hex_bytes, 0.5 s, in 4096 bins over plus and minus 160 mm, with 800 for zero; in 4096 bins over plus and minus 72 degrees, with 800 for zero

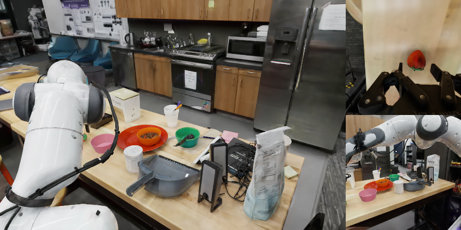R -479 581 987, 0 100 0, 50 0 87, 66. Camera 623, -1 44 90, 100 3 0

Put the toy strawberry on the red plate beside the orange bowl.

7FF80487D8027FD804B56
